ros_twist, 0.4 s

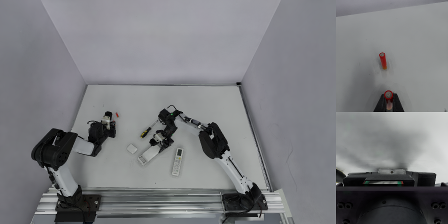R 281 33 15, -50 56 -66, -73 -68 -2, 54. L 425 300 42, 87 -20 -45, -25 -97 -4, 9. Camera -116 -25 964, 56 -1 -83, -1 -100 0

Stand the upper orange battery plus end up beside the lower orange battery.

right_twist: {linear: {x: 0.000, y: 0.000, z: 0.000}, angular: {x: 0.00, y: 0.00, z: 0.00}}
right_gripper: {position: 0.013}
left_twist: {linear: {x: 0.013, y: 0.015, z: -0.025}, angular: {x: -0.05, y: -0.03, z: 0.06}}
left_gripper: {position: 0.002}
